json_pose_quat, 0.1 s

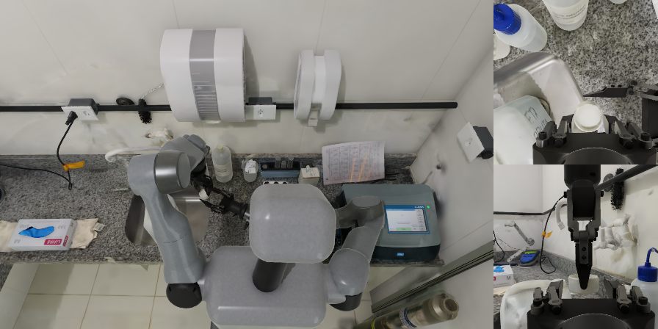R 395 238 183, 42 91 -1, 91 -42 0, 60. L 395 241 193, 0 -1 -100, -43 -90 1, 43. Camera -193 27 1265, 56 3 -83, 2 -100 -2
{"right": {"position": [0.395, 0.238, 0.183], "rotation": [0.379, -0.596, -0.383, -0.595], "gripper": 0.060}, "left": {"position": [0.395, 0.241, 0.193], "rotation": [0.003, 0.976, -0.218, -0.001], "gripper": 0.043}}

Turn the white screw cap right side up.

{"right": {"position": [0.395, 0.239, 0.184], "rotation": [0.380, -0.595, -0.383, -0.596], "gripper": 0.019}, "left": {"rotation": [0.002, 0.976, -0.218, -0.001], "gripper": 0.000}}
